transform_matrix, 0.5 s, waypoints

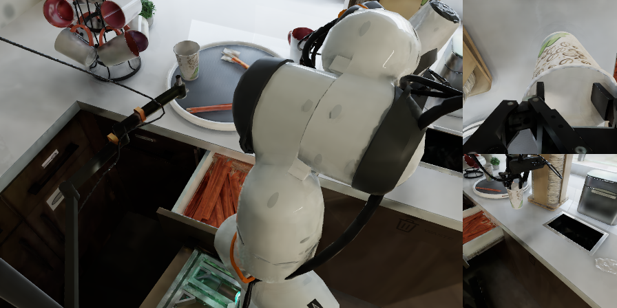R 528 5 159, 3 28 -96, -100 5 -1, 55. Camera -232 -59 855, 54 32 -78, 49 -87 -1
matrix: -0.044 -0.999 0.026 0.528 -0.958 0.049 0.281 0.005 -0.282 -0.012 -0.959 0.159; gripper: 0.055

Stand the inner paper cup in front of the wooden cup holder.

matrix: -0.033 -0.999 0.017 0.526 -0.961 0.037 0.273 -0.001 -0.273 -0.007 -0.962 0.117
